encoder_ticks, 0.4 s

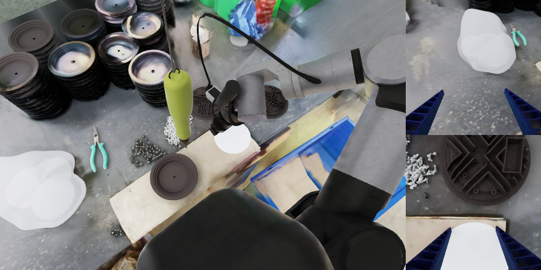R joints 56 -132 -50 -121 -88 45 -37, 375 -306 18, 32 1 -95, 5 -100 0, 76. L joints 46 67 58 -123 109 50 118, 343 416 157, 76 -31 -57, -38 -93 0, 103. Camera 120 -27 746, 33 -25 -91, -60 -80 0
2685,551,1483,674,1044,2559,1623,76,2569,2806,2712,654,3293,2612,3387,103

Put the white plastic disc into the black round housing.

2669,594,1495,598,1097,2579,1677,76,2569,2806,2712,654,3293,2612,3387,103
